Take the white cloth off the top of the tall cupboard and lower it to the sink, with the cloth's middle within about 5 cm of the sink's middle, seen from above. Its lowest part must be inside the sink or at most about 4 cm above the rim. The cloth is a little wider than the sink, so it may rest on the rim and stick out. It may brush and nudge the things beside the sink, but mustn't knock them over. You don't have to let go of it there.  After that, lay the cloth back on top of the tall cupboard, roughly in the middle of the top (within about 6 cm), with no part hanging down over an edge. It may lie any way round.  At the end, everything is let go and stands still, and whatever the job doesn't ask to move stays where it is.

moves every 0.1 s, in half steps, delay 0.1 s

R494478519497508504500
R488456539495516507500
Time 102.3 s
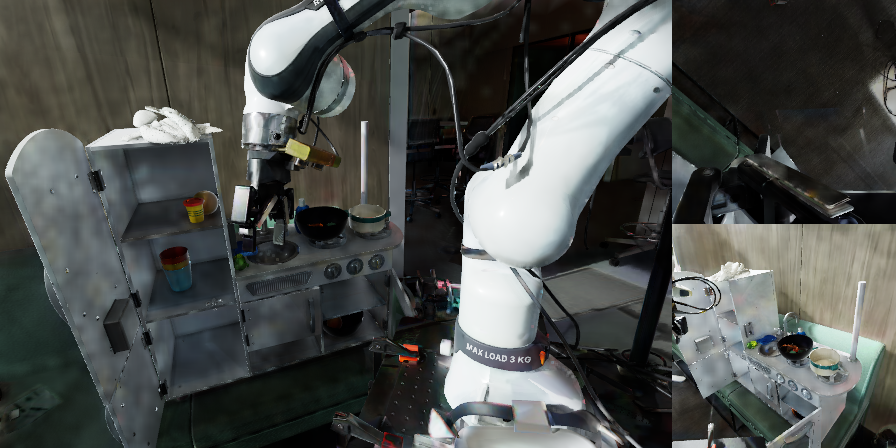C518 R467555384489597480465477409090e582454359

R478418572489528514500
R470386596487538518500
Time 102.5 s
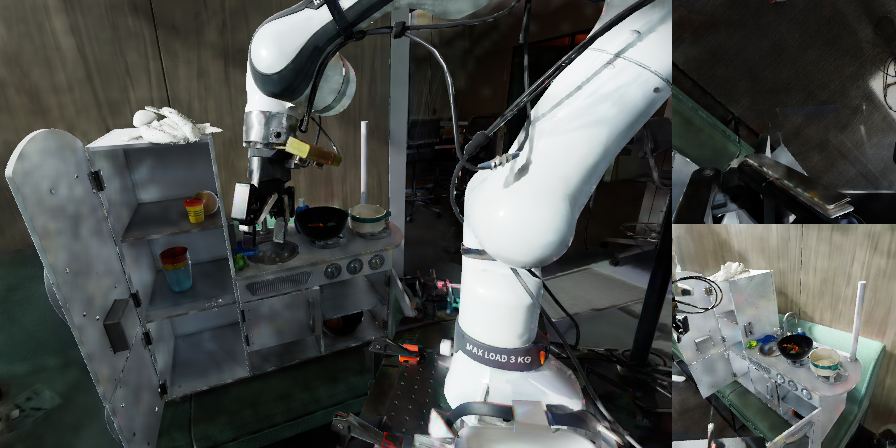C518 R465552388485597479462475411090e582454359

R467364608481544521500
R468354610479546520500
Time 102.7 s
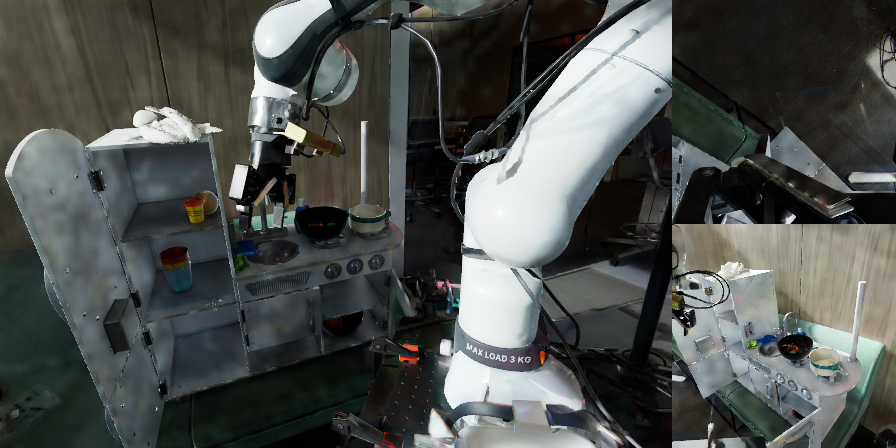C518 R463544397477595479454470416090e583455360

R467352608479546520500
R465354609479546520500
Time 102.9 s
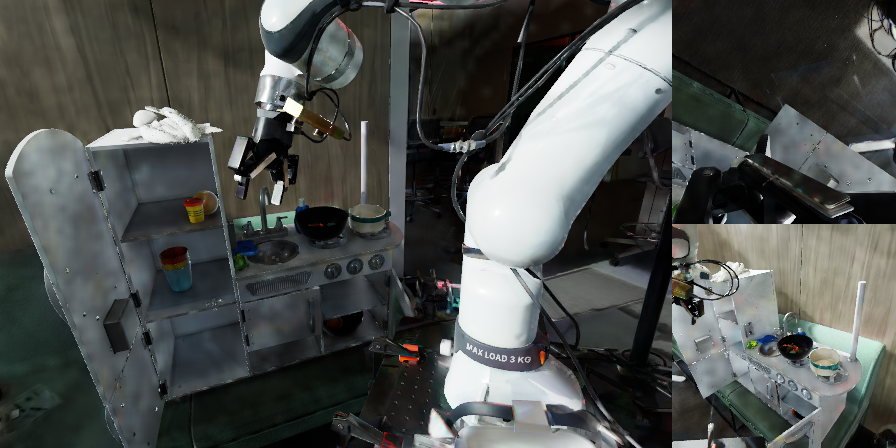C518 R460533406468592478447463424090e583455360

R463356608478546518500
R462360611478546518500
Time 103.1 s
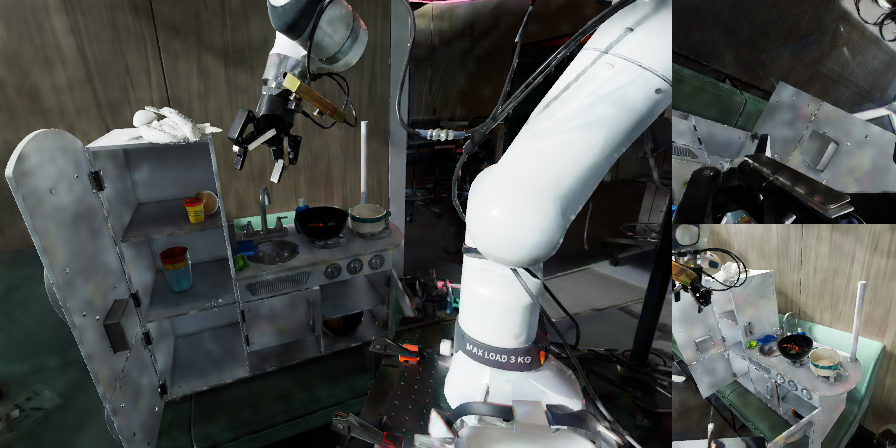C518 R458523414460589478441457432090e583455360

R458364613477544516500
R455366616477544516500
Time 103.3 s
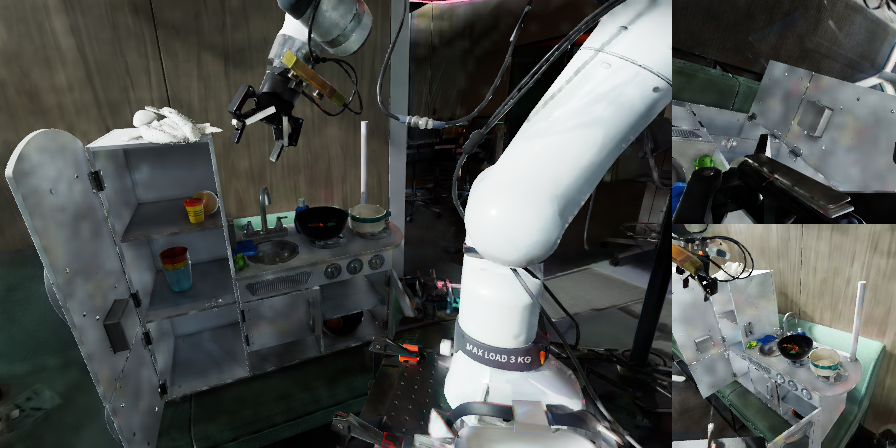C518 R456513422452585480436450442090e582454361

R453368620477544516500
R450368624475546517500
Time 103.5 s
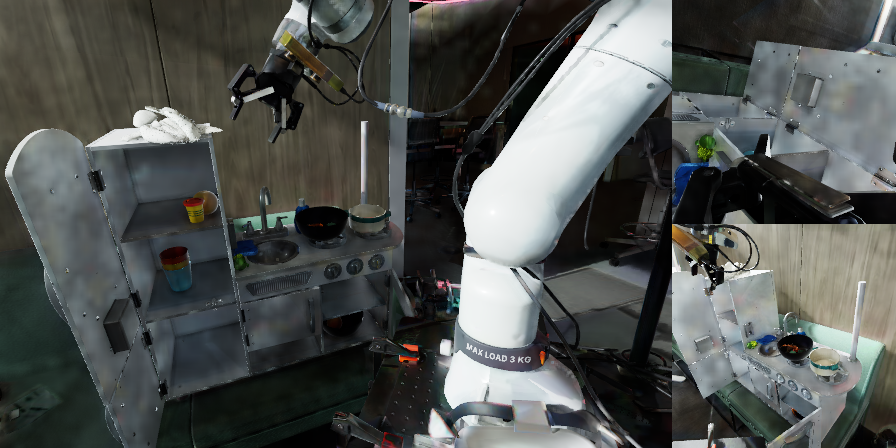C518 R454503431445581482433444452090e579454362

R438378627476546519500
R428390632476546519500
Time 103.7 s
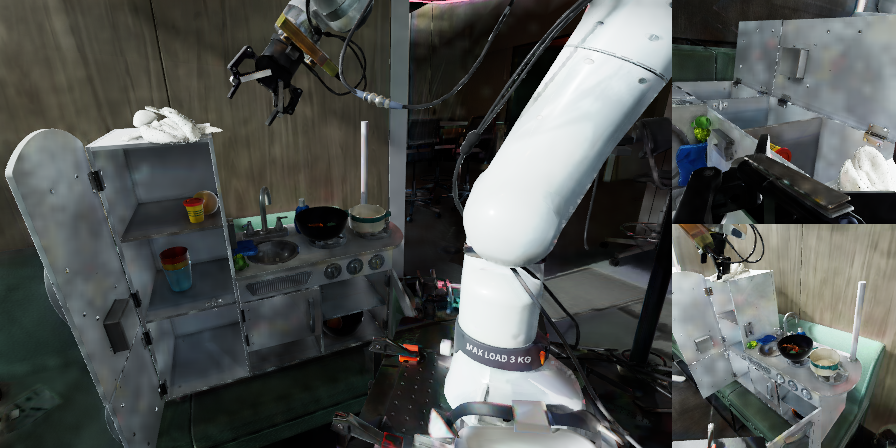C518 R451494439438577485431437463090e576453365

R415414630478544518500
R404434629479544517500
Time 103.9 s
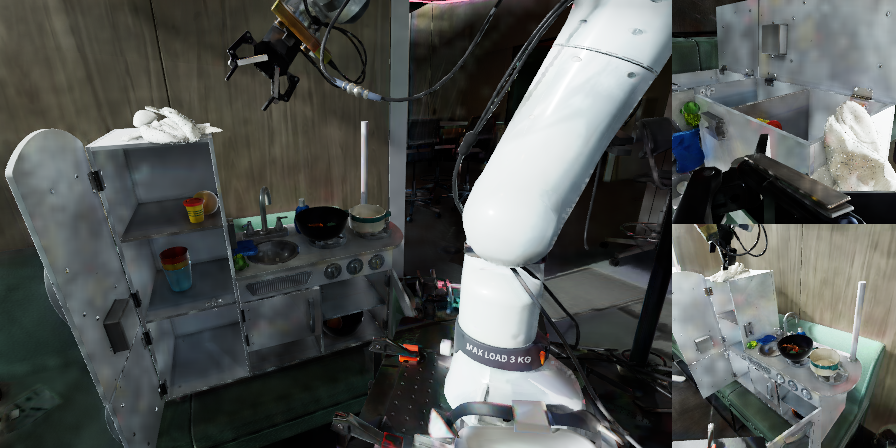C518 R447486448432572488432432475090e571452367

R403454618483538515500
R407466609484534513500
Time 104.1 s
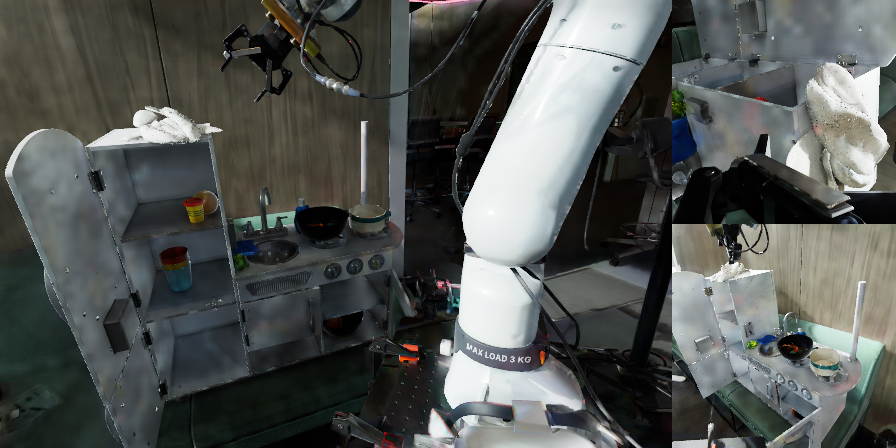C518 R440483456428569492433428485090e565451371

R421472593487530511500
R433472581489526510500
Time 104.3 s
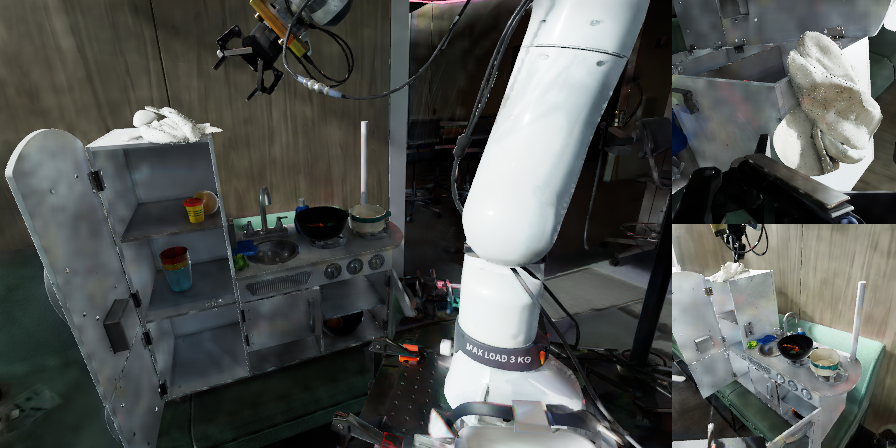C518 R435482462426567495434425492090e560451373

R454476556492518506500
R471478537496510504500
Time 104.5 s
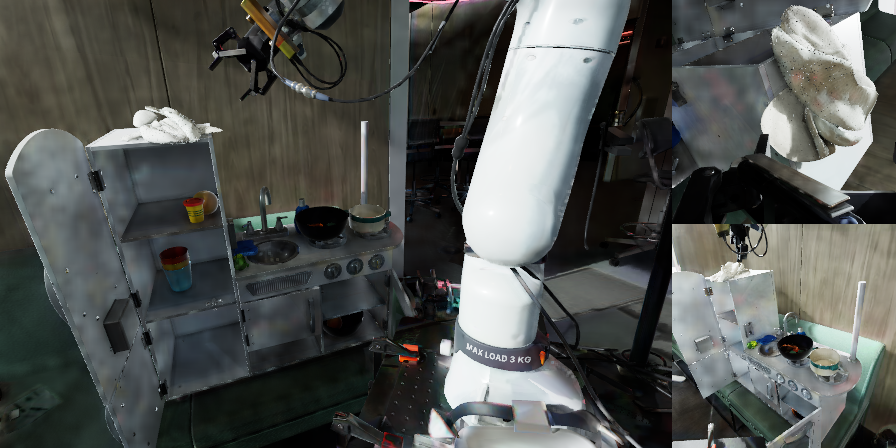C518 R431481466424565498435424496090e556452375

R483480524497506504500
R488480517
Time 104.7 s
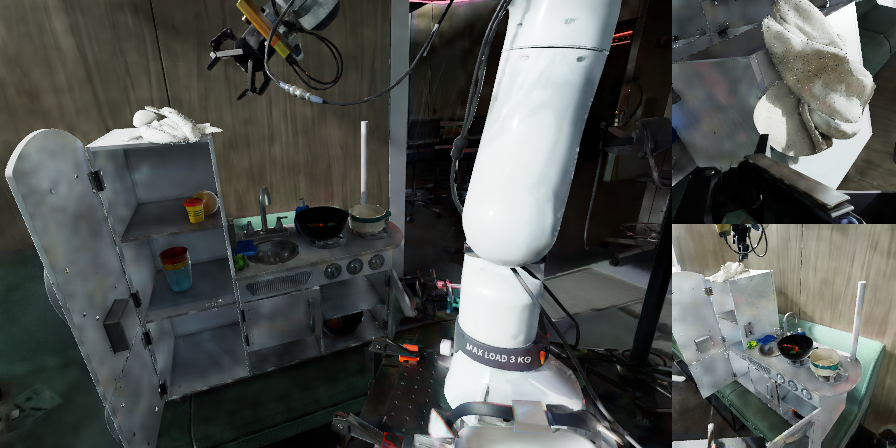C518 R430481467424565498435424497090e555452376

R492482515
R491486513
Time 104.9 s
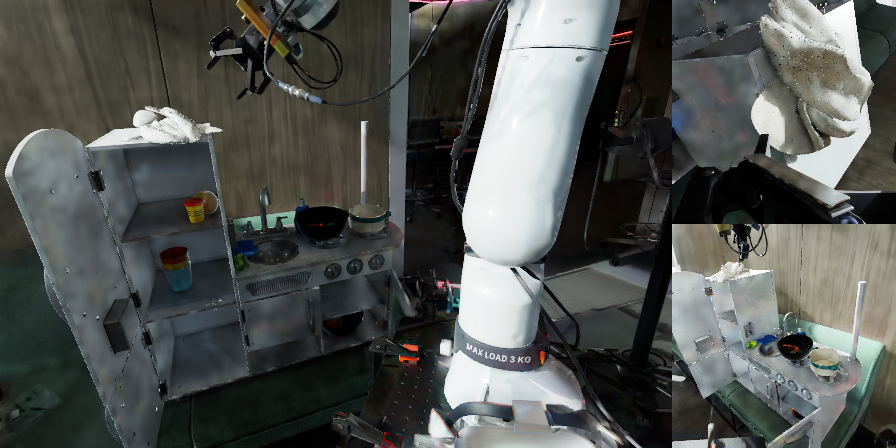C518 R430480467424565499435424498090e554452376

R493490513
R494496510
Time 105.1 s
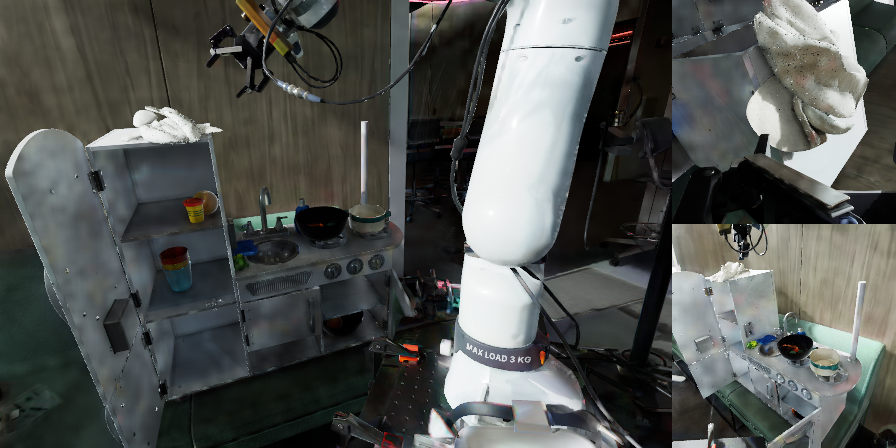C518 R430479468423564499436423498090e554452376

R496498504
hold
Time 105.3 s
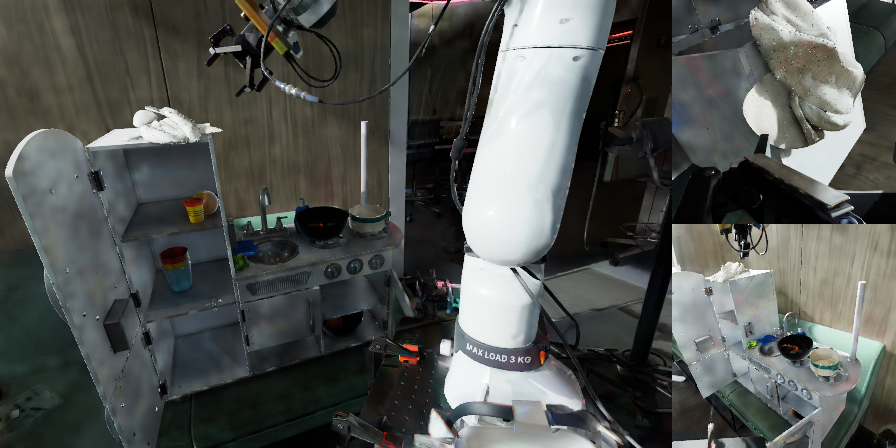C518 R429479469423564499436423499090e553452377

hold
hold
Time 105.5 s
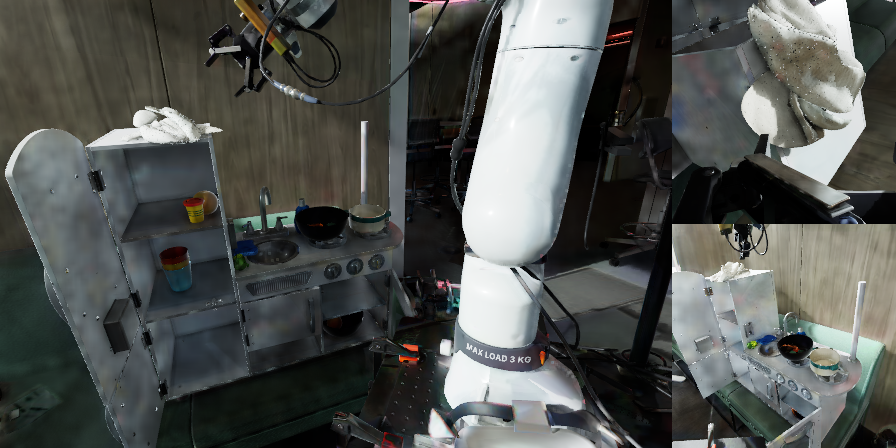C518 R429479470423564500436423499090e553452377

R503500496
R503500496
R503500496
R503500496
R503500496
R503500496
R503500496
R514528497498502510484
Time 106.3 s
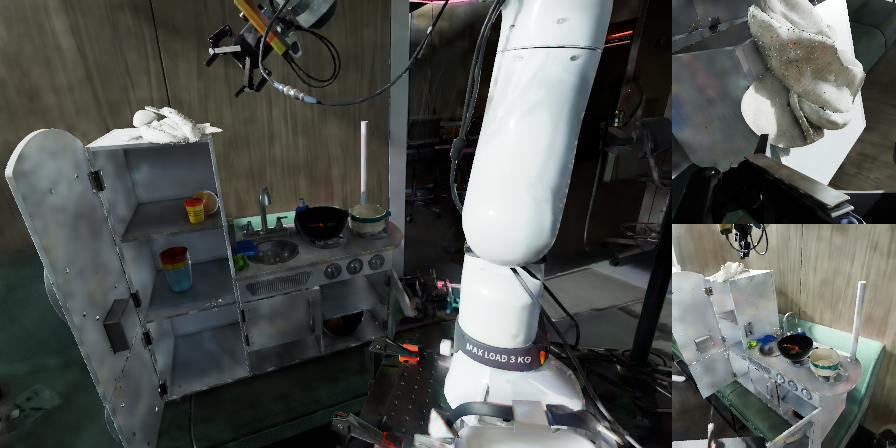C518 R429479469423564499436423499090e553452377

R524554499499504521484
R538592501503506532465
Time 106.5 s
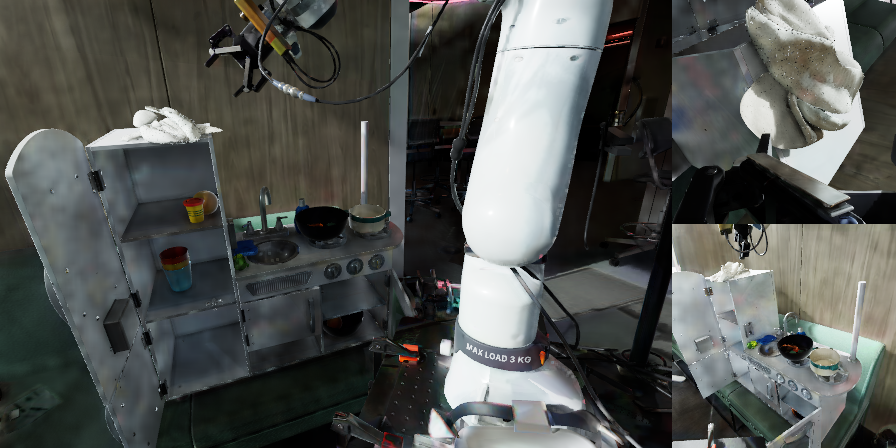C518 R428480470421561498439421501077e553452377

R551622499504508538476
R534626492506508535470
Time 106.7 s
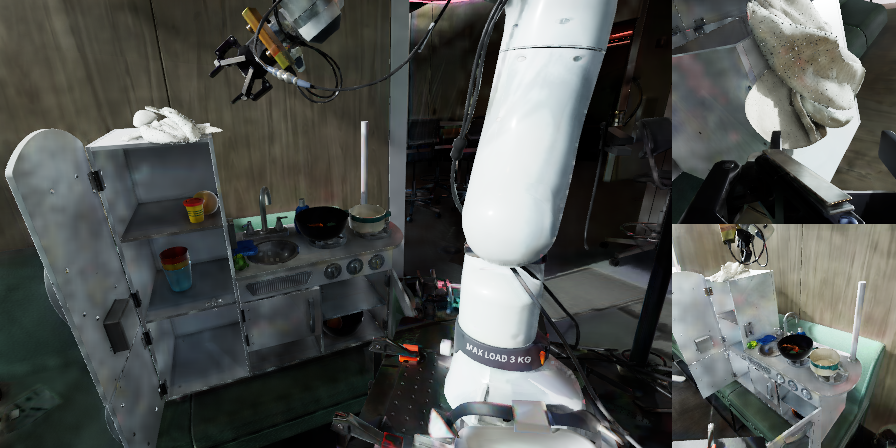C518 R430487472415553499447415502066e555452376

R510620484507508528478
R478592479505506515488
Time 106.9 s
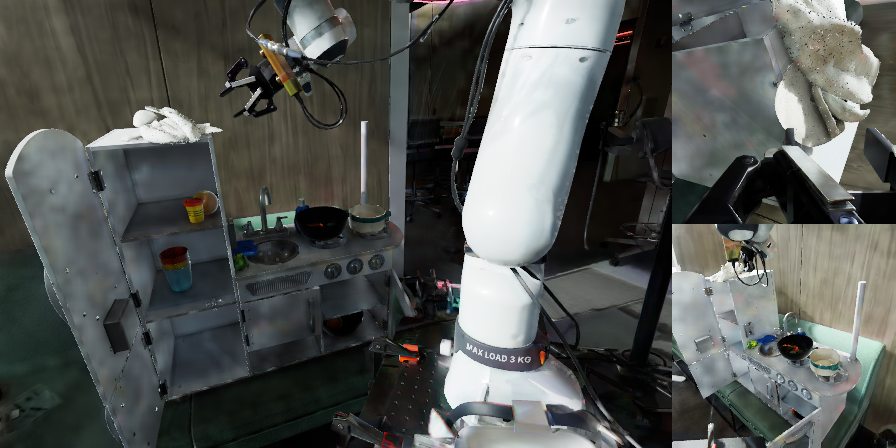C518 R432495472411545501455411504045e557452376

R454568480505504506500
R450548489507504501500
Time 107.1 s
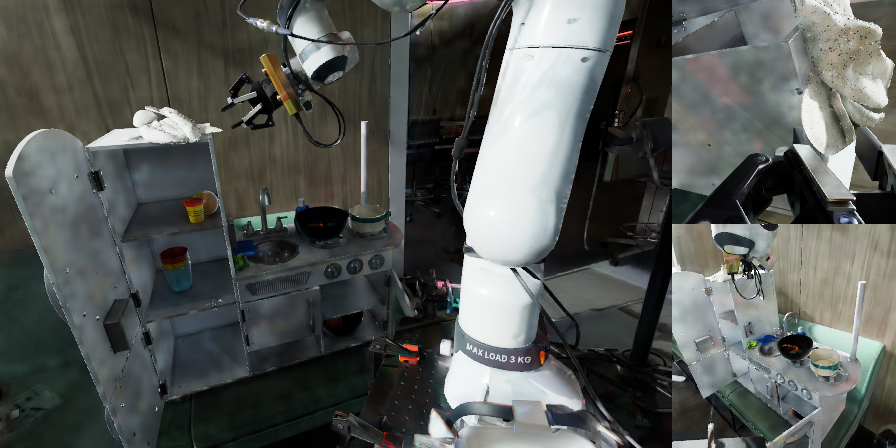C518 R429500470409542501458409504043e556452376

R451540500508504498500
R468532507507504496460
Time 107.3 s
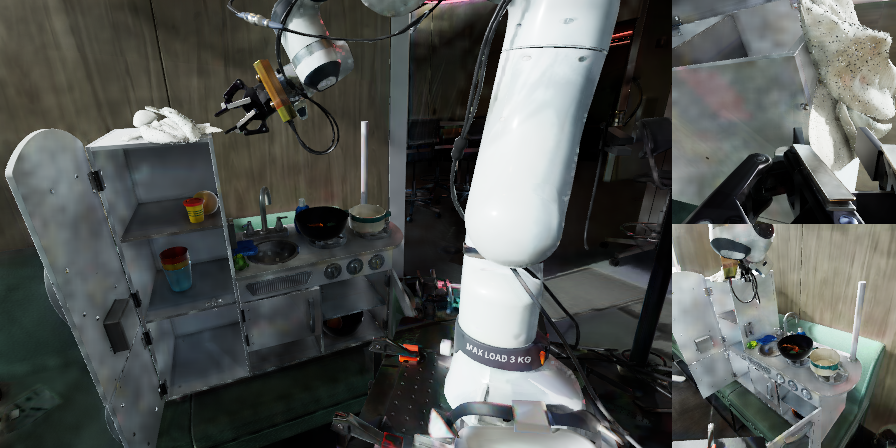C518 R425503469409541501459409504043e554452377

R481522512507504496460
R490514512508504498460
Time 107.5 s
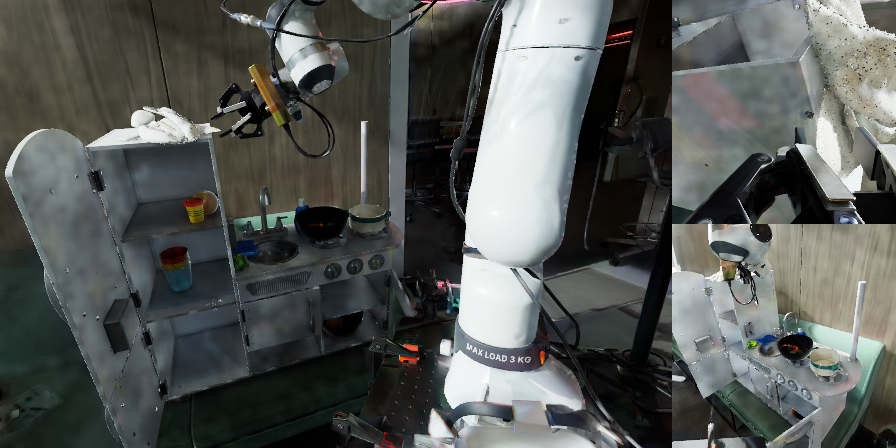C518 R424504469409542501458409504030e552452377

R494510510508504498469
R497510508508504498480
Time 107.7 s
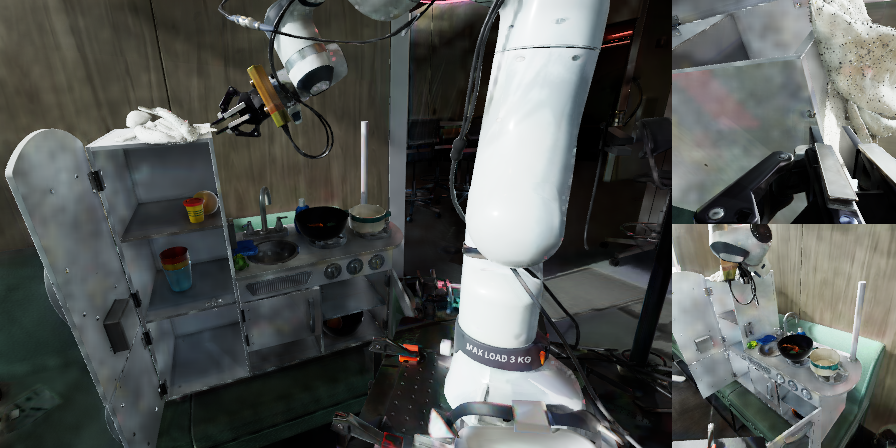C518 R423504469409541501459409504009e552452378

R497512508507504496490
R496512506505504497494
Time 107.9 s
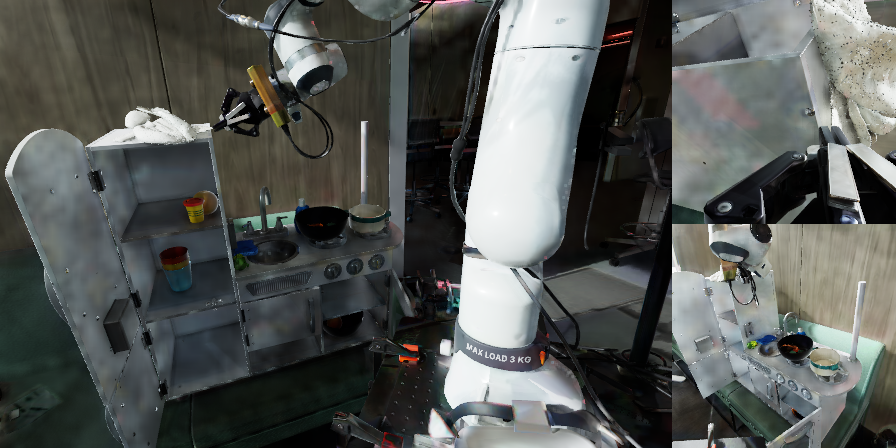C518 R423504470409541502459409503005e552452378

R497512504504502498494
R500510500502502499494
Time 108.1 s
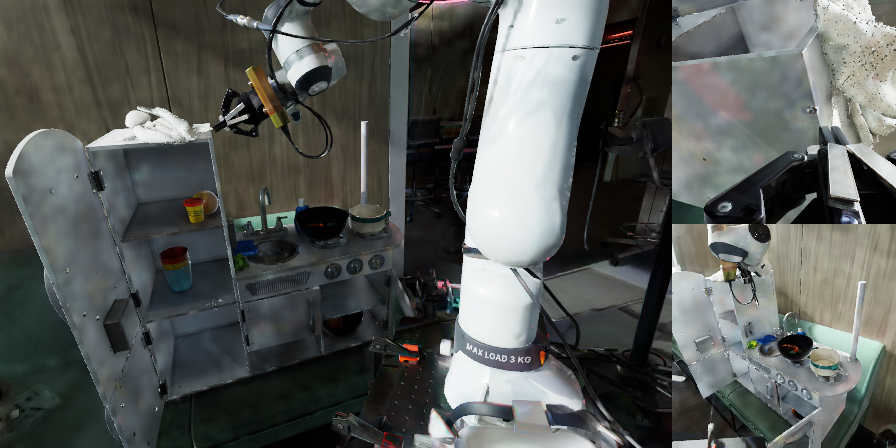C518 R423505470409542503458409502005e551452378

R503506501
R504506500
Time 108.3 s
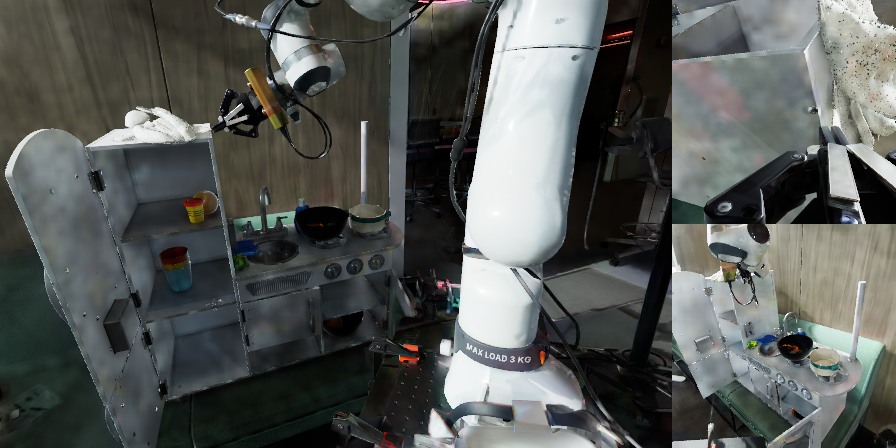C518 R422505470409542504458409502005e551452378

R504506500
R504506500
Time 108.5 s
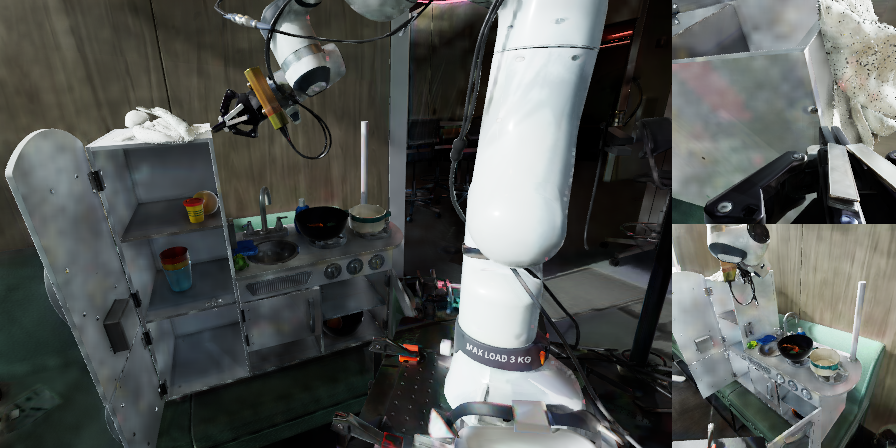C518 R422505470409542504458409502005e551452378

R504506500
R504506500
R504506498
R504506498
R504506498
R504506498
R504506498
R504506498
R504506498
R504506498
R504506498
R504506498
R504504498
R504504498499500498540
R504504498499500498540
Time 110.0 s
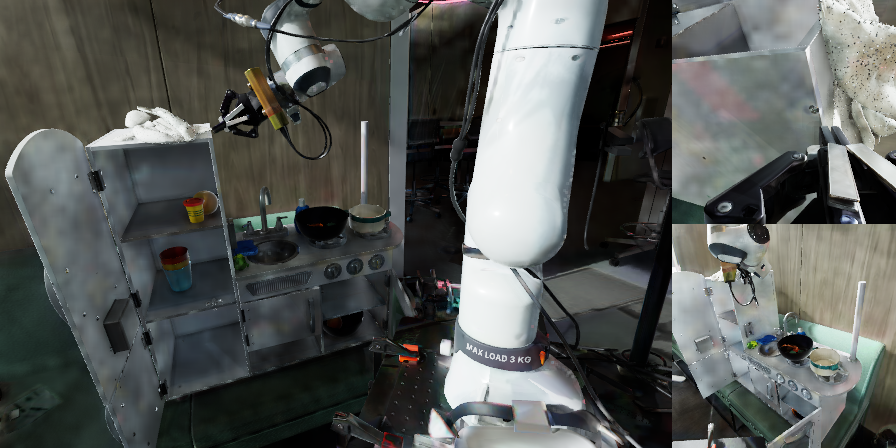C518 R423505470409542504458409502006e551452378

R504504498499500498540
R496488497503498501535
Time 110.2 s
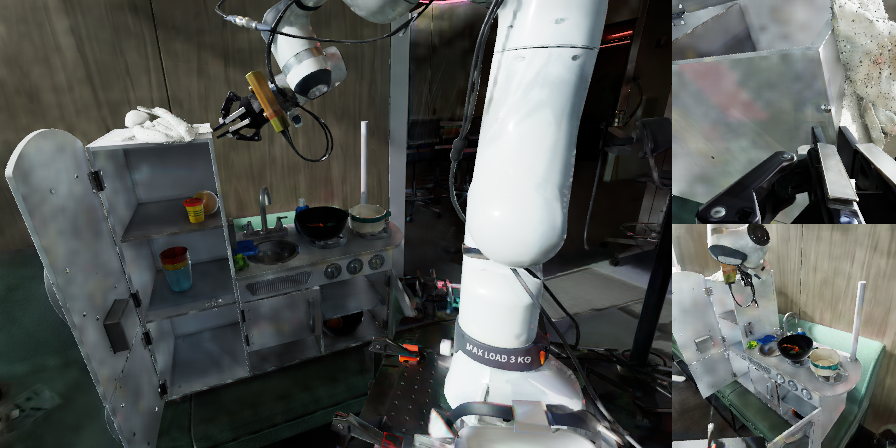C518 R424508470410543504457410503026e551452378

R492480497503498501525
R492474497504498503515
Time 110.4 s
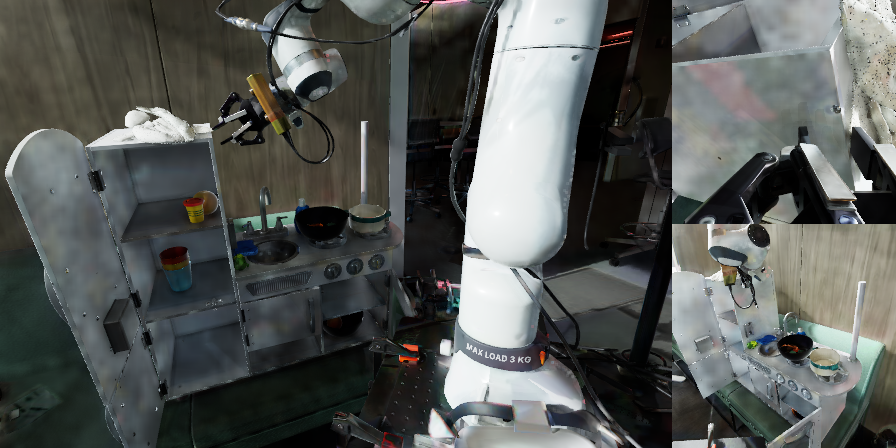C518 R424509470410543504457410503046e551452378

R493474499504498503505
R493478499
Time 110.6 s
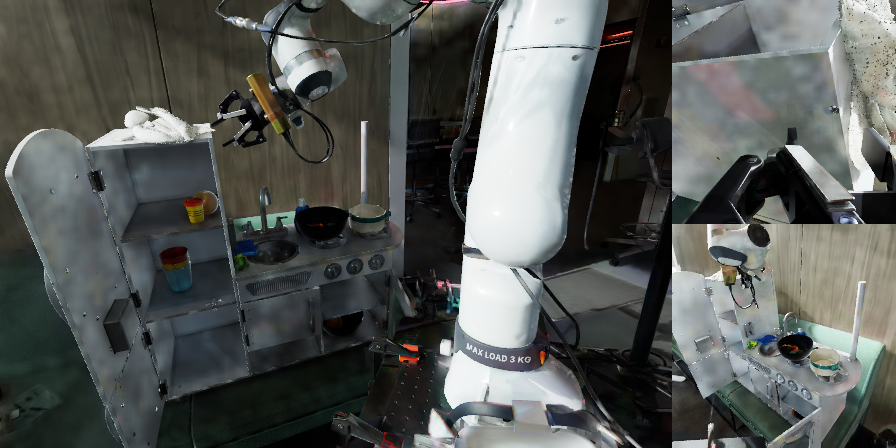C518 R424507470410543504457410503051e551452378

R494484501
R496492500
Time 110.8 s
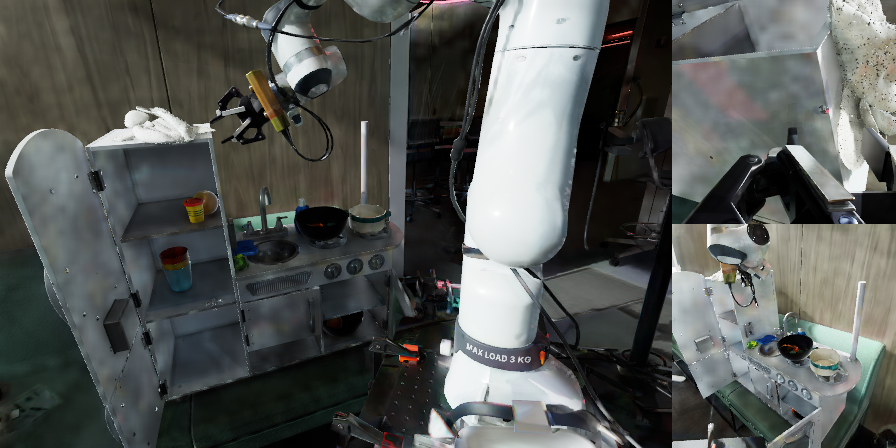C518 R423506470409542504458409502051e552452378

hold
hold
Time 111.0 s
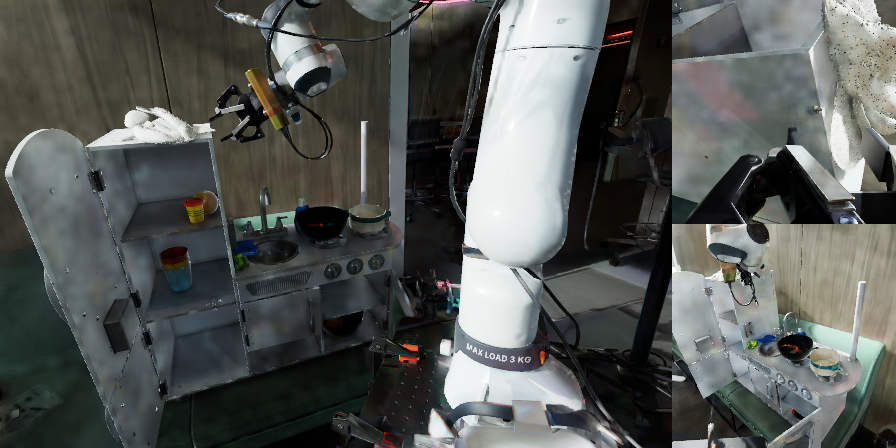C518 R423505470409542504458409501051e552452377

hold
hold
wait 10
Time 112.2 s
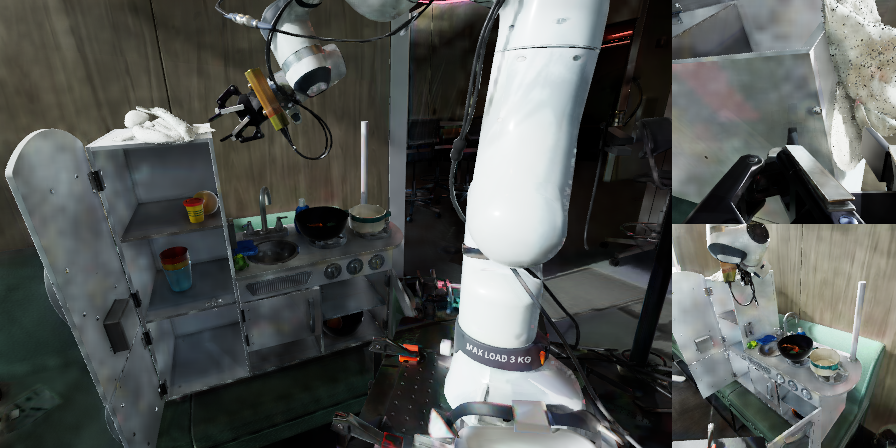C518 R423505470409542504458409501051e552452378

hold
hold
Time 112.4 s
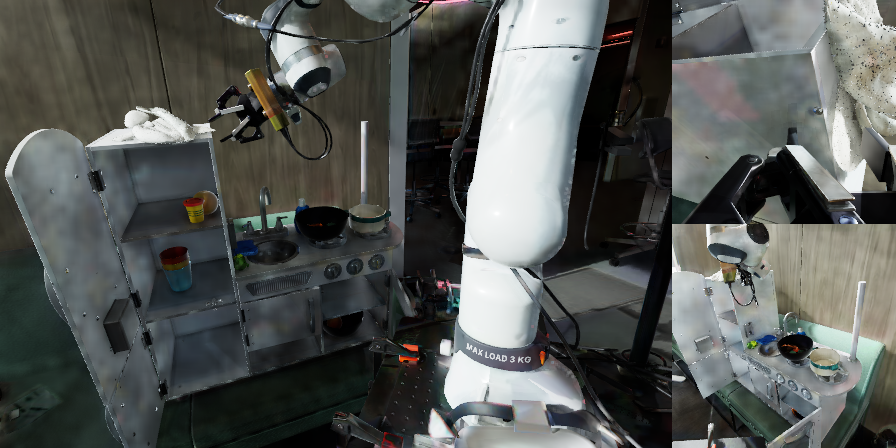C518 R423506470409542504458409501051e551452378

hold
R495498507498488501500
R486496512498478501500
R480494519500470500494
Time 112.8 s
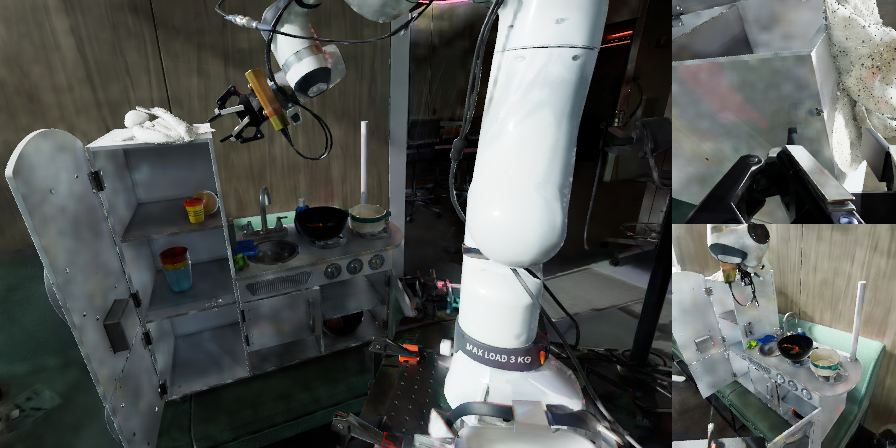C518 R423505469409542500458409501051e550452378

R478494527502470499494
R478496527504474500493
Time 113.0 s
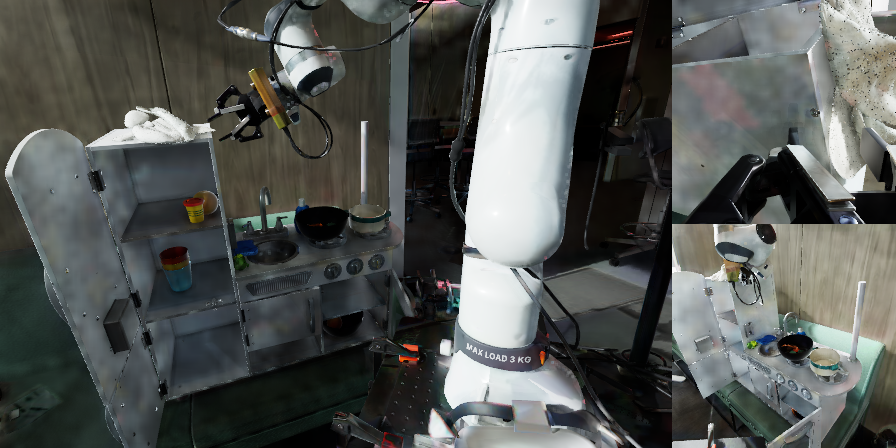C518 R422505471410542493458409499045e548453380

R479498522504480500500
R482498513504486500460
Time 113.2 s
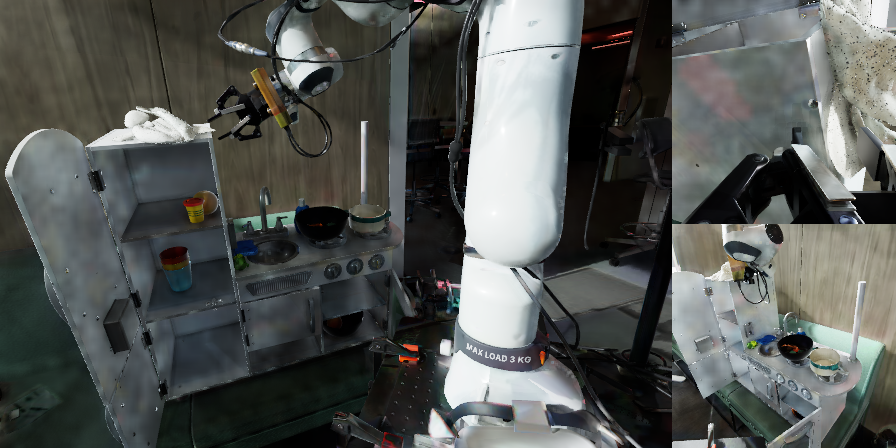C518 R421505472410542489458409497043e544454382

R487496506504490500460
R493494504505494502460
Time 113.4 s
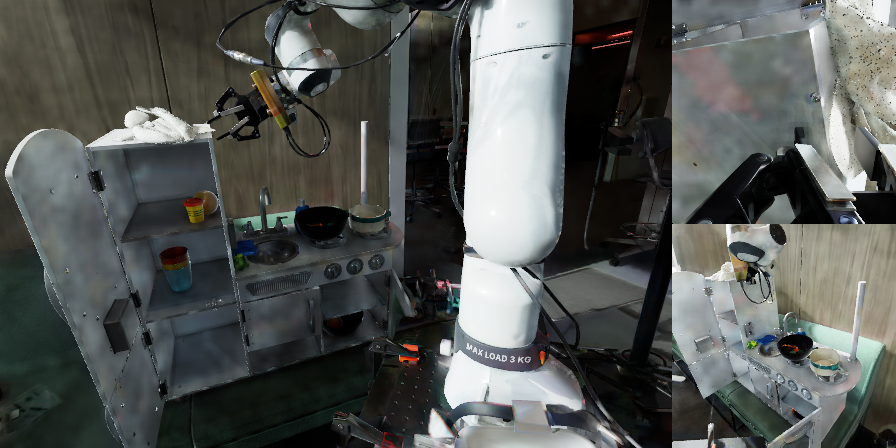C518 R420506473411543487457410496031e542455384

R496492502505494502469
R498492501504496503479
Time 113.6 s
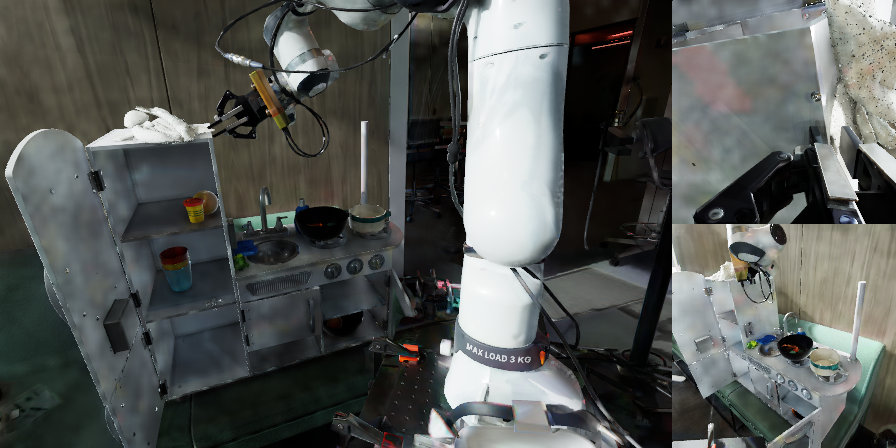C518 R420505473411543487457410495012e542455384

R498494501503496501488
R498500501503498501489
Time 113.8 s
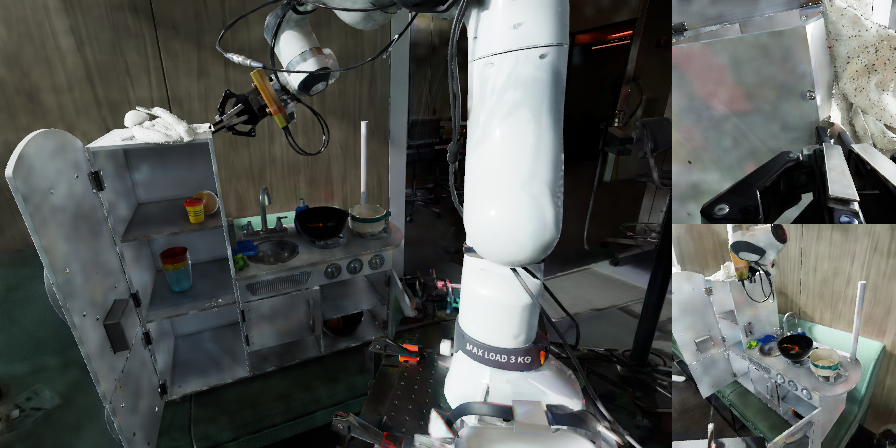C518 R420505473411542486458409494010e542455384

R498500501500498500489
R498500501500500500489
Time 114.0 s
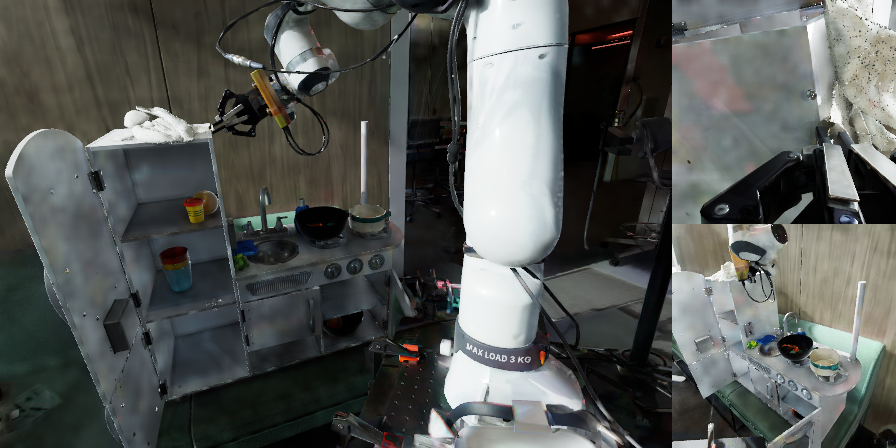C518 R419505473411543486458409493010e542455384

hold
hold
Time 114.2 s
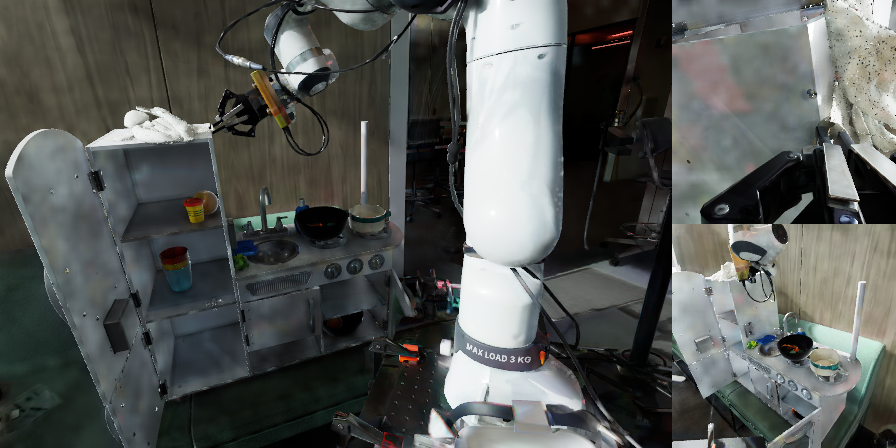C518 R419505473411543486458409493010e541455384

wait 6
R500478500
R500456500
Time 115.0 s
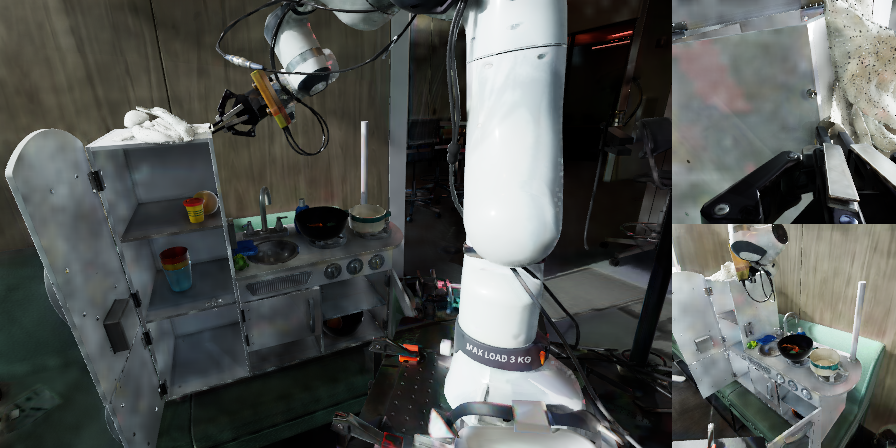C518 R419504473411542486458409493010e541455384

R502418499
R504386498
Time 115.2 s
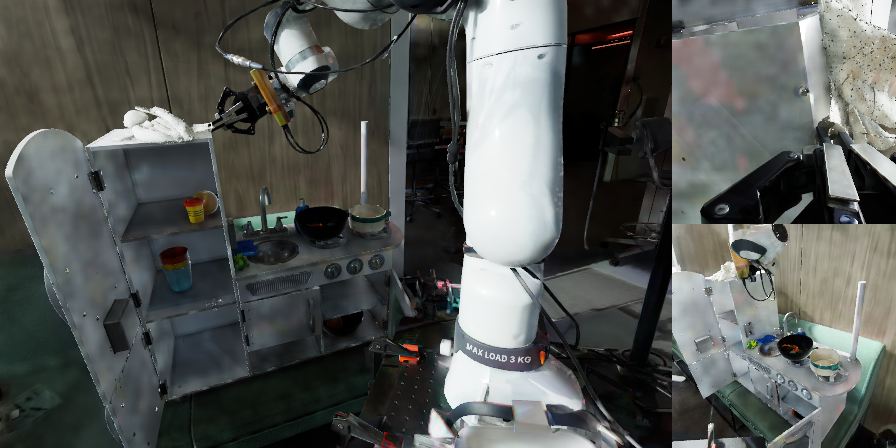C518 R419501474410542486458409493010e542455384

R511358495
R514342493
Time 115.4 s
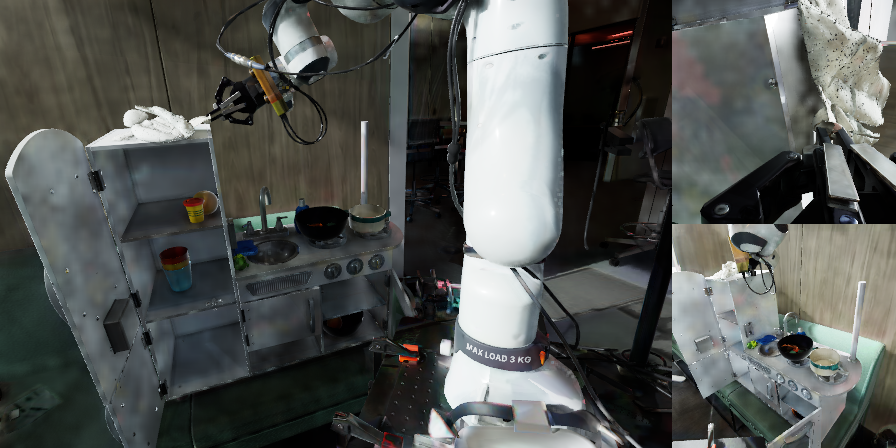C518 R418492475411543487458410492010e542455384

R525352496
R531366500
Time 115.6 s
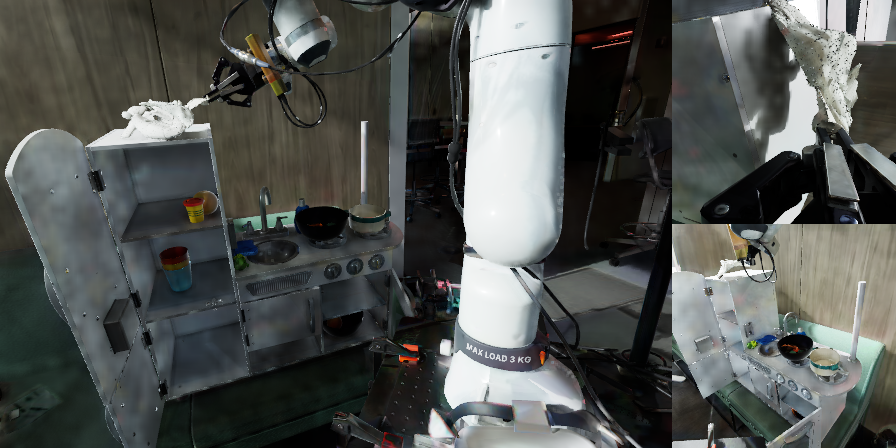C518 R419480474410542487459409492010e544455383

R535394503
R534414505
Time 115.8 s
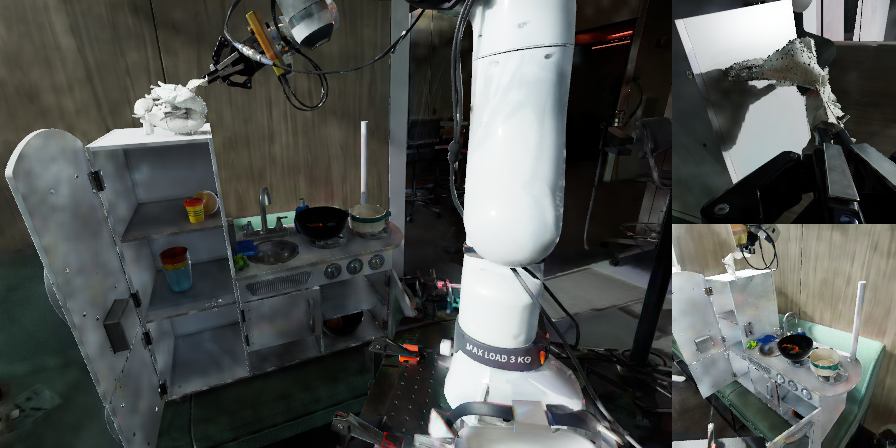C518 R421471475410542487459409492010e545454383

R526448503
R519470502
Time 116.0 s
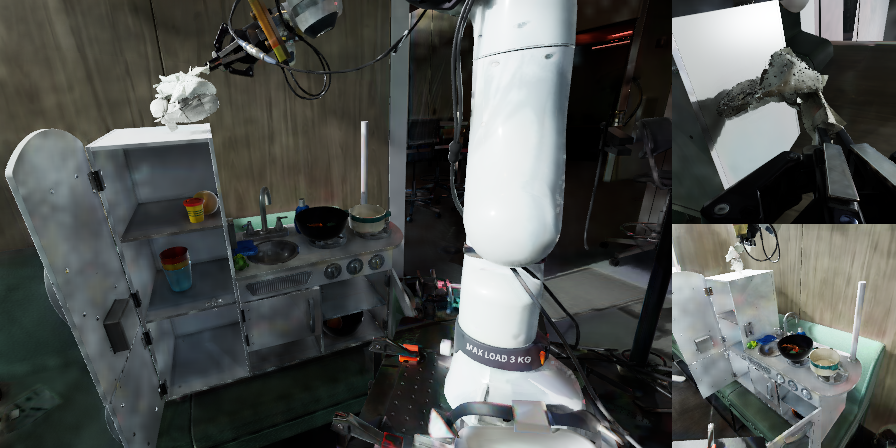C518 R423466475410542487459409492010e545454384

R513488498
R510494497
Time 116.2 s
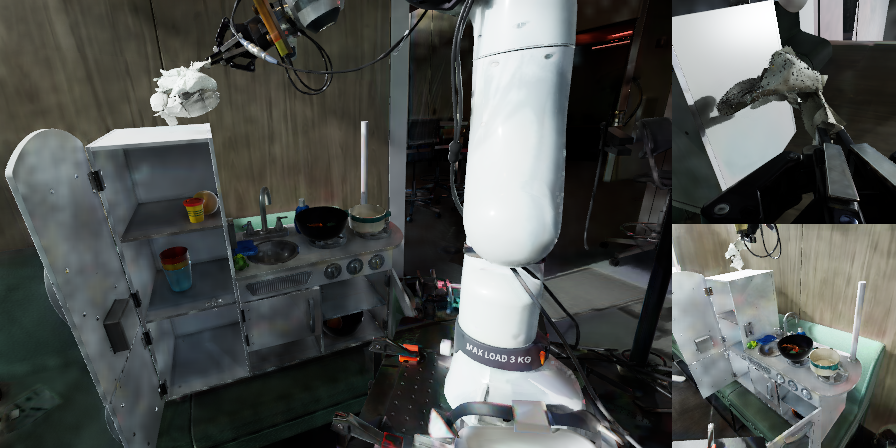C518 R423465475410542487459409492010e545454384

R510496497
R508496498
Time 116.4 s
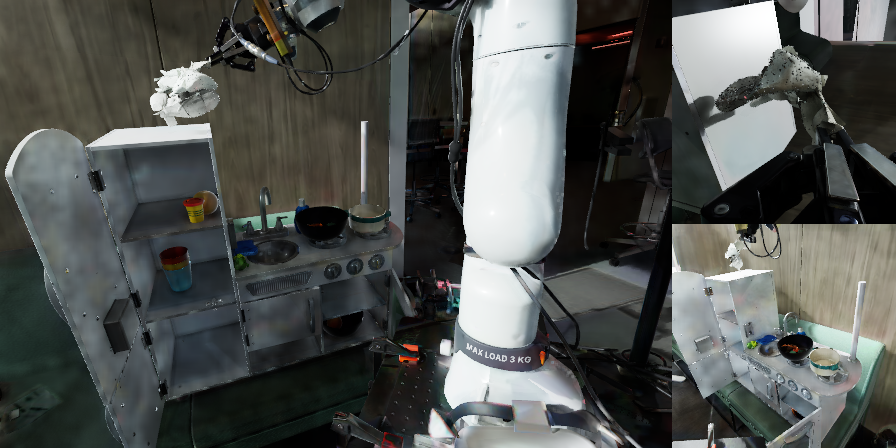C518 R423465475410542486459409493010e545454384

R508494498
R506494499
